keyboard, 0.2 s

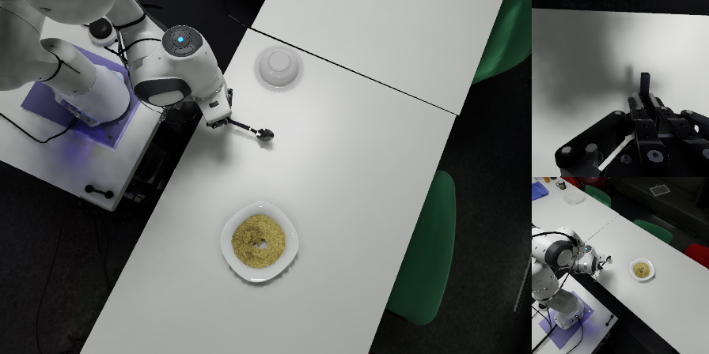R -121 782 295, 10 99 -6, 39 2 92, 10. Camera 829, 0 99 15, 100 0 0

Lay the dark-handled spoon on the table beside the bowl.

> f7 w4 x10
